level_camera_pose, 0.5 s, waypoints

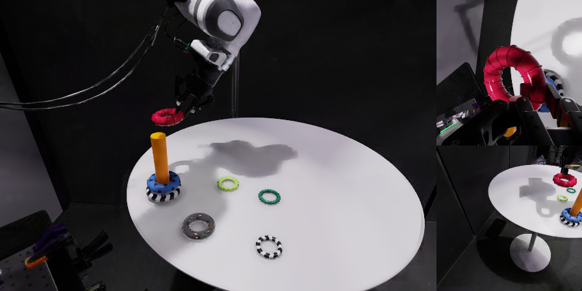R -111 273 708, -57 82 -9, 81 57 12, 26. Camera 491, 0 48 88, 100 1 0
R472568427443582491581557512026

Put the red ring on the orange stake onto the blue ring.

R471565410440580491579560511014
